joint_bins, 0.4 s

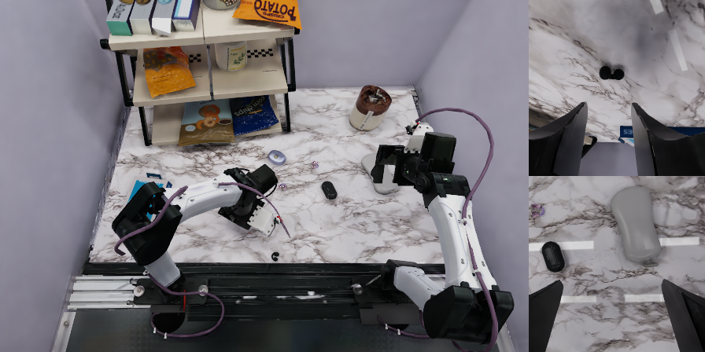R joints -7 57 53 -37 -8 -4, 285 -318 186, 74 5 -67, 2 -100 -5, 104. L joints -48 93 59 -51 -11 71, 235 145 51, 18 8 -98, -86 49 -12, 41. Camera -184 54 959, 50 -1 -86, -1 -100 1

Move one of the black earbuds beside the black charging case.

122 129 130 127 127 123 255 124 133 127 126 124 146 103
